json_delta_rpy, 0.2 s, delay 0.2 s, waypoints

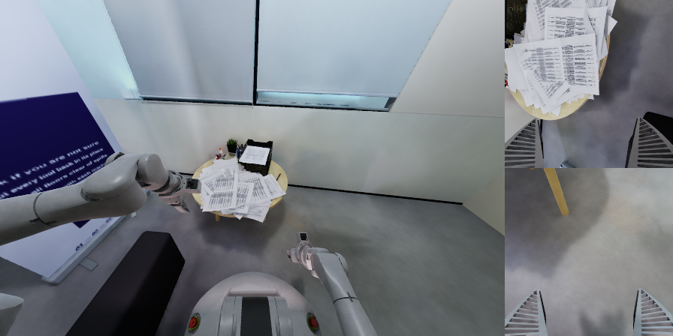R 425 -227 -89, 49 0 -87, -2 -100 -1, 119. L 486 293 285, 53 5 -84, -84 -3 -54, 119. Base. Camera 47 24 756, 81 -2 -58, 0 -100 2

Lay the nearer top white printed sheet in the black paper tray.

{"right": {"position": {"x": 0.4, "y": 0.0, "z": 0.7}, "rotation": {"roll": 0.0, "pitch": -0.1, "yaw": 0.0}}, "left": {"position": {"x": -0.1, "y": -0.2, "z": -0.1}, "rotation": {"roll": 0.0, "pitch": -0.4, "yaw": 0.1}}, "base": {"forward": 7.4, "left": 6.8, "turn_left": -0.8}}
